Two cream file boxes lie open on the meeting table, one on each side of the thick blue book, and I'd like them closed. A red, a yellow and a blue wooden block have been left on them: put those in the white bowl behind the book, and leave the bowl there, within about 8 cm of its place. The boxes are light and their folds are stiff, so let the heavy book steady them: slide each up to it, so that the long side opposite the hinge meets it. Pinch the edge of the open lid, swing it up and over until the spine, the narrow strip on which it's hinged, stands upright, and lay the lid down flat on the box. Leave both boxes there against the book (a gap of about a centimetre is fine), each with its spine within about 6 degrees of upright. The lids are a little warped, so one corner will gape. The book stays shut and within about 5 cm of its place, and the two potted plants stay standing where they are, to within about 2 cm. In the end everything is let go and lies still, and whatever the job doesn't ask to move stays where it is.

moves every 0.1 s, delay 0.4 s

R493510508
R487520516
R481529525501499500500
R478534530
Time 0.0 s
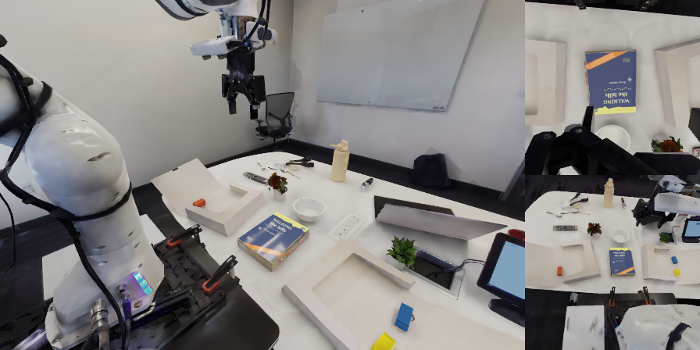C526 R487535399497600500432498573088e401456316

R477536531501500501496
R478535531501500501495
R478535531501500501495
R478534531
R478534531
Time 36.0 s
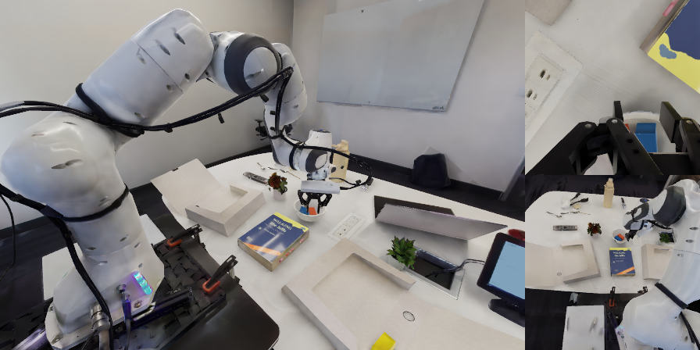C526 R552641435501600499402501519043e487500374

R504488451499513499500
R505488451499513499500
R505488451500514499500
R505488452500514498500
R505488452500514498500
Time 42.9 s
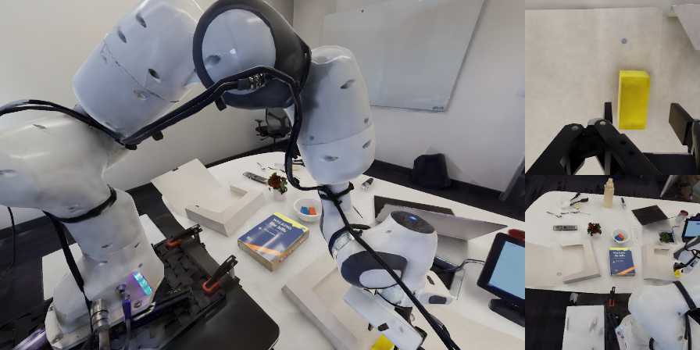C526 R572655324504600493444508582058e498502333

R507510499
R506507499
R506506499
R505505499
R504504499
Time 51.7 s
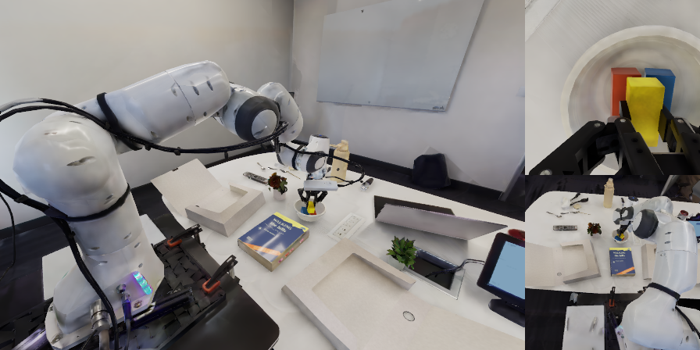C526 R555653462498600501400498504029e487526386

R502498500
hold
hold
hold
hold
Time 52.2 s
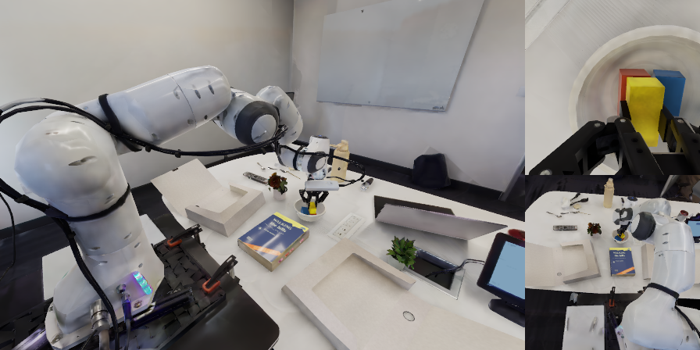C526 R557654462500600500400500503029e486529387

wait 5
R499499499500501500514
R499499499500501500513
R500499500500501500513
R500498500500500500508
R499483499
R499469499
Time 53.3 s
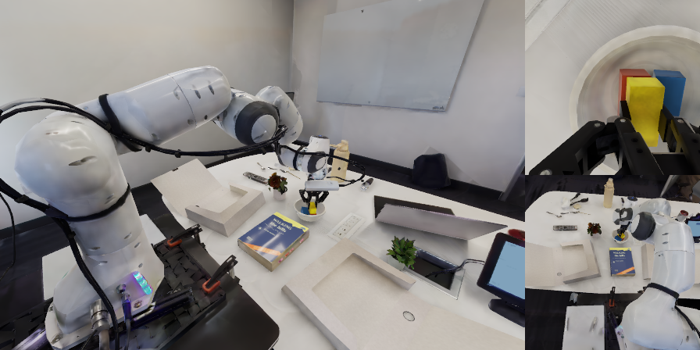C526 R557654462500600500400500503032e486528387

R491457498500501500500
R483451497500502501500
R468459495499504501500
R455470496500506502500
R446483497500507501500
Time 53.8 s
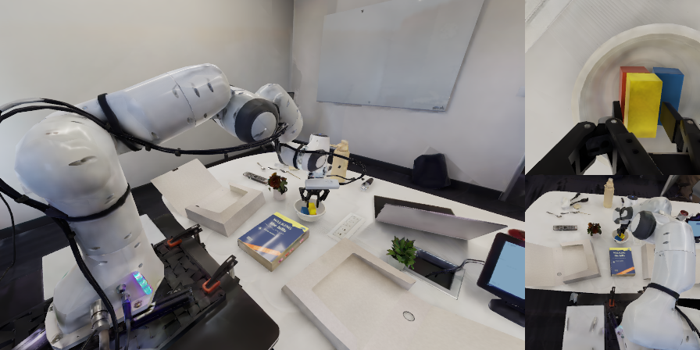C526 R558649462501600500400501503042e486524387

R441491499501508501500
R441495499501508501500
R443495498501509500500
R446494498500509500500
R448493499500509500500
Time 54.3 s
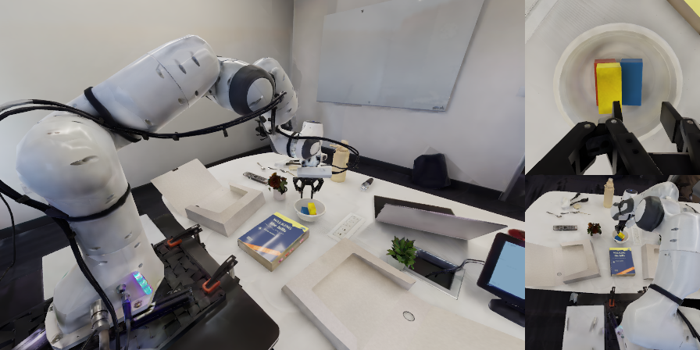C526 R548639463500600499400500509042e483510386

R449492501501509500500
R449492503501510499500
R449493505501510499500
R449493507501511500500
R450493509501511500500
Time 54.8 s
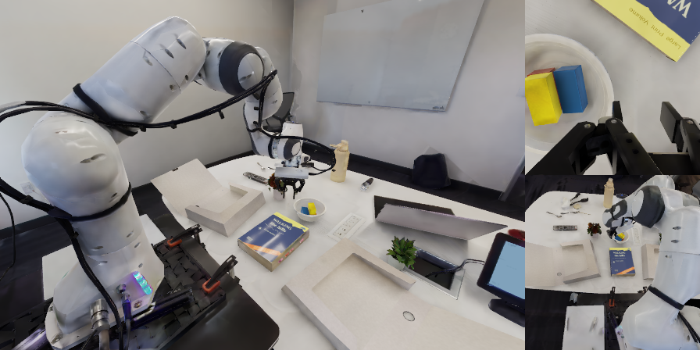C526 R525640464499600498402500521042e476500389

R451493511502511500500
R453494513502511500500
R453494514502511500500
R454494516501512500500
R454494518501512500500
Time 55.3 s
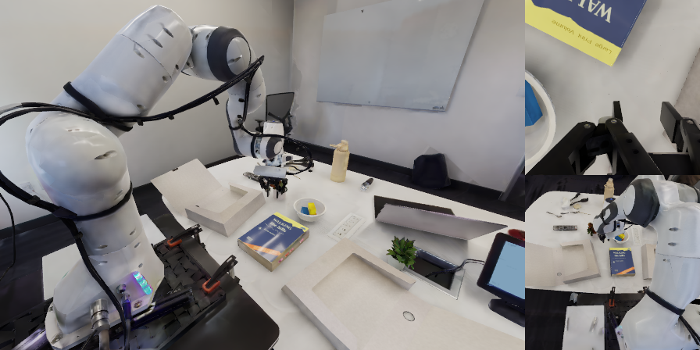C526 R507639467499600498406500533042e468494393

R455495520501512500500
R455495522502512499500
R456496522502513499500
R457496523502513500500
R457496523501513500500
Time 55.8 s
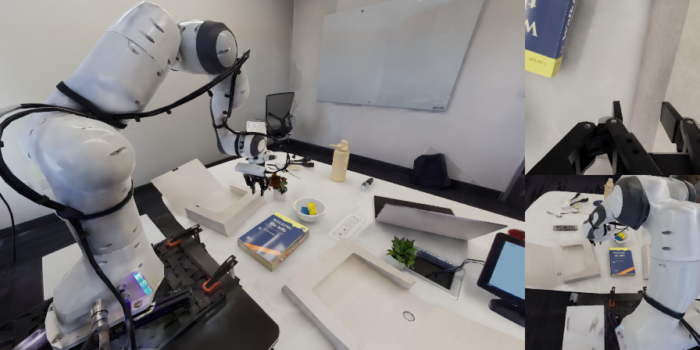C526 R491639472499600498410500544042e460491397

R458496524501513500500
R459500525501512500500
R459504526501512500500
R464516524501510500500
R469528522501508501500
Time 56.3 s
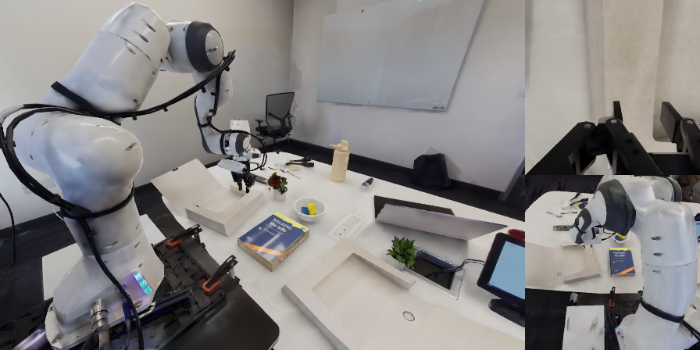C526 R474639479500600498418501558042e450491401

R479542519501505501500
R486552517501503501500
R501548504
R511540493
R520526482
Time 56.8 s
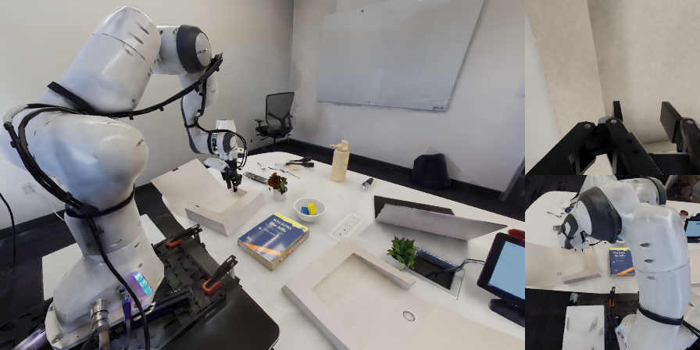C526 R459641485500600498426501567042e442493406

R524513474
R526505468
R526501463
R518497472502498501500
R514495474502498501500
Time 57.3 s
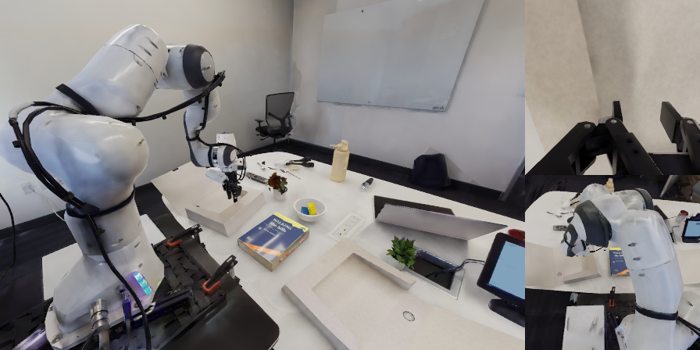C526 R460654481501600498428502569042e443501409

R511493477501497501500
R510494478501497501500
R508494484501497501500
R508495486501497501500
R507495488501497501500
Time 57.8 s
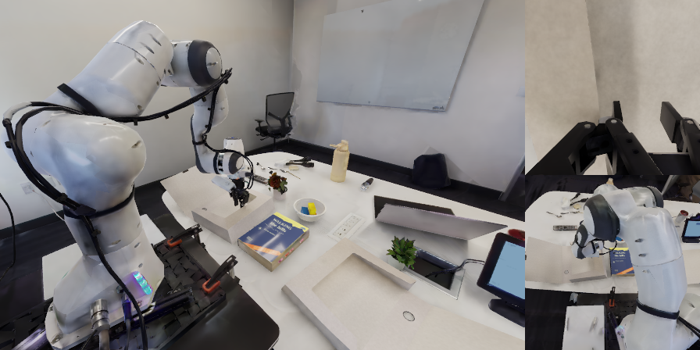C526 R469657470500600499429501571042e449499407

R506495490502497501500
R506496491502497500500
R505496492502497500500
R504496493501497500500
R505496493501497501500
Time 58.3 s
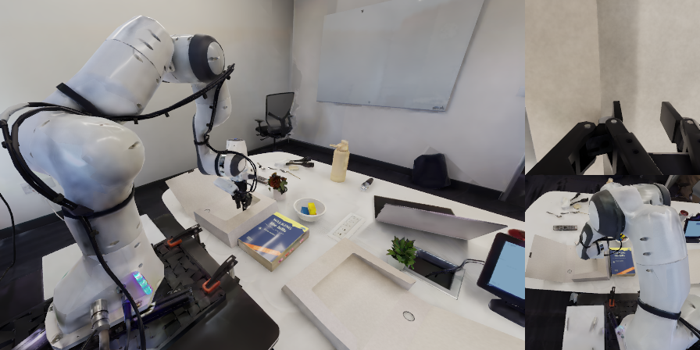C526 R472656464500600498429501571042e451497405

R506496493501497501500
R505496495501497501500
R503496497501497501500
R503496498501497500500
R503496497501497500500
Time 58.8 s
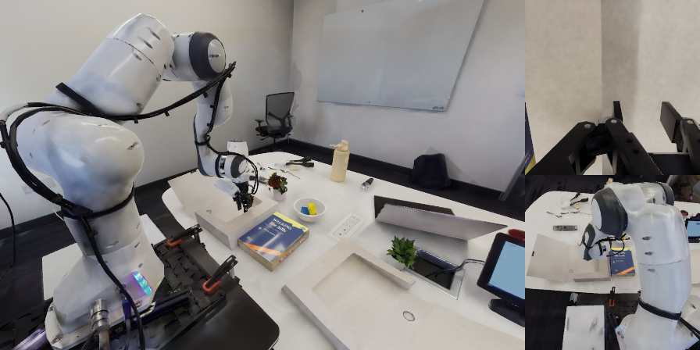C526 R474656460500600499429501571042e452496404

R503496497501497500500
R503497498
R503497498
R503498498
R503499498
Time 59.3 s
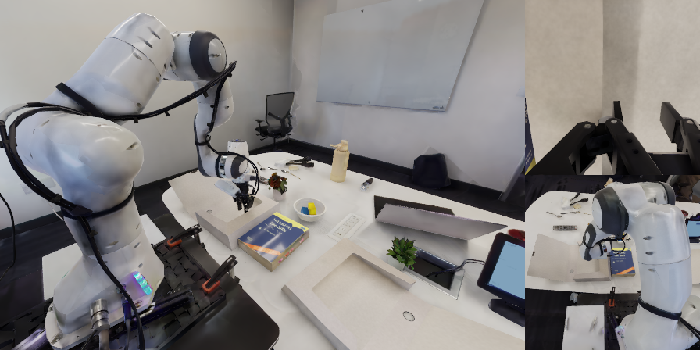C526 R474656460500600499429501570042e453496403

R503500499
R503500499
R502500499
R502500499
R497488504
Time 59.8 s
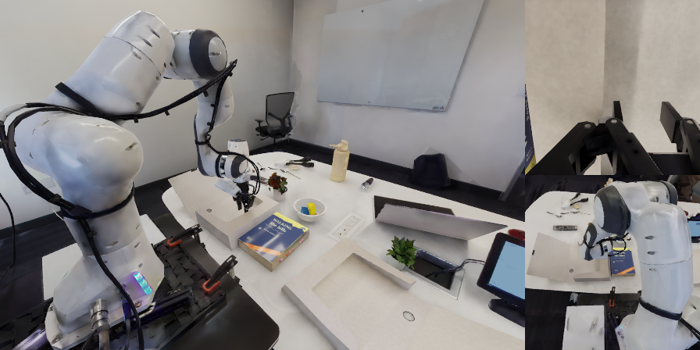C526 R475655460500600500428500569042e453495403

R492475509
R486465514
R480458517
R470458521
R463461524
R457468526497502500500
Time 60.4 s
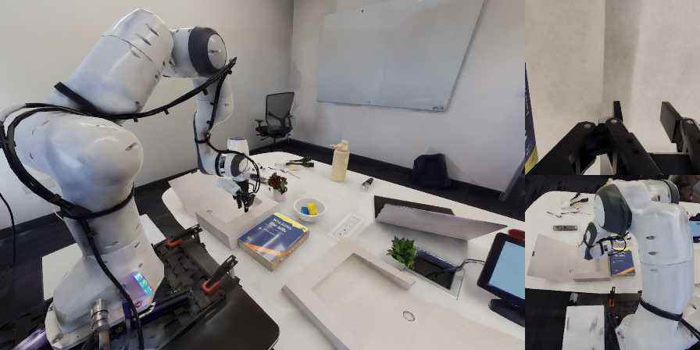C526 R475652461500600501427499569042e452493402

R454474527497502500500
R452482528497503500506
R452487531497503499506
R453491533497503499508
R454493535497503498500
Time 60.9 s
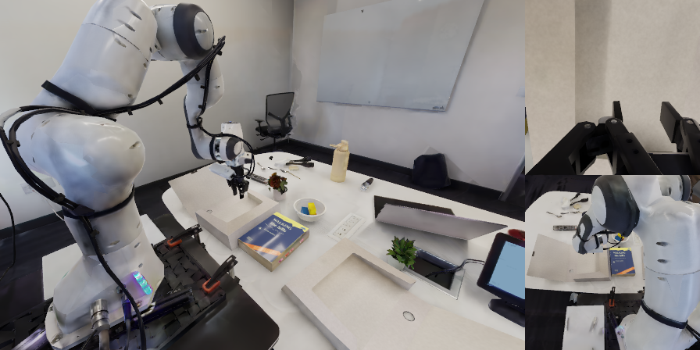C526 R468638468501600501426500567042e446484398

R455494535497503498506
R456494536496503498500
R456495536496503498507
R456497537497503497500
R455499538497503497507
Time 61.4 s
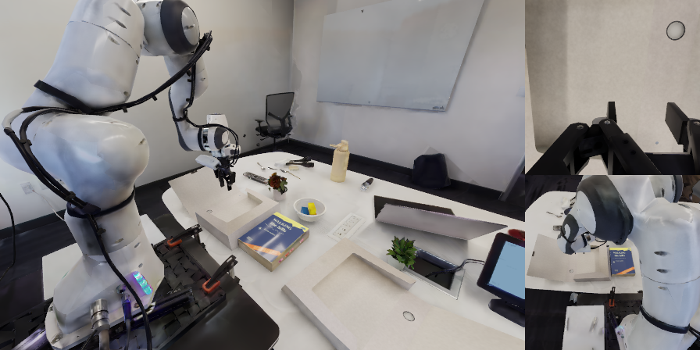C526 R452632476502600499426502567051e437481399

R454501538497503497500
R453502538497503497508
R454503539497503497500
R454503539497502497507
R453503539497502496500
